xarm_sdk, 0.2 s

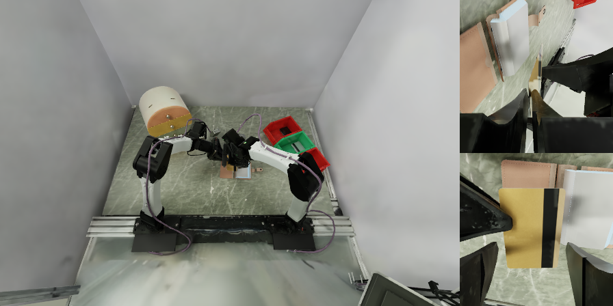R 275 -33 85, 36 18 -92, 0 -98 -19, 71. L 312 -3 85, -3 -90 -44, 0 -44 90, 1. Camera -188 9 956, 52 -3 -85, -1 -100 3
right.set_servo_cartesian([274.9, -33.3, 85.2, -168.3, -20.4, -4.4])
right.set_gripper_position(697)
left.set_servo_cartesian([312.4, -2.6, 84.7, 116.4, 0.7, -1.7])
left.set_gripper_position(14)

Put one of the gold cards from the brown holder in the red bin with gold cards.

right.set_gripper_position(559)
left.set_gripper_position(0)
